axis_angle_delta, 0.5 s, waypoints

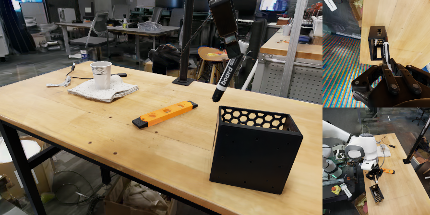R 460 -291 251, 8 -39 -92, 97 24 -2, 17. Camera 66 -368 327, 78 43 -45, 49 -87 3

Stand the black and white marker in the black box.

position: 0.5 -7.6 1.7; rotation: -0.95 -0.31 0.09 13.2; gripper: 0.0
